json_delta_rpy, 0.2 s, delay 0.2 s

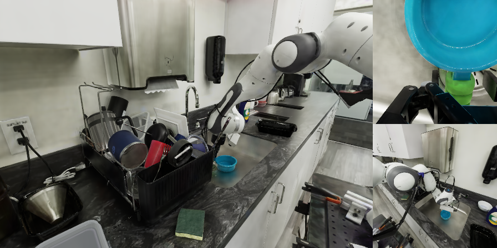R 646 -258 -115, 17 4 -99, -19 98 1, 61. Camera 246 562 428, 55 -77 -34, -82 -58 -1

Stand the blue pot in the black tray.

{"arm": {"position": {"x": -0.3, "y": 0.4, "z": 0.1}, "rotation": {"roll": -0.1, "pitch": 0.0, "yaw": -0.1}, "grip": 0.02}}
